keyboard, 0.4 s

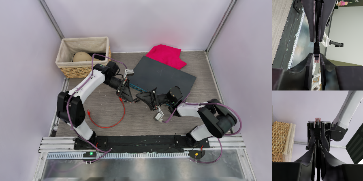R -6 714 370, -97 -8 -22, 14 -95 -27, 4. L -42 712 356, 88 29 -37, 20 -94 -28, 12. Camera 951, -2 87 50, 100 3 0

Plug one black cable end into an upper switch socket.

R> f1 x4 L> a1 w1 z14
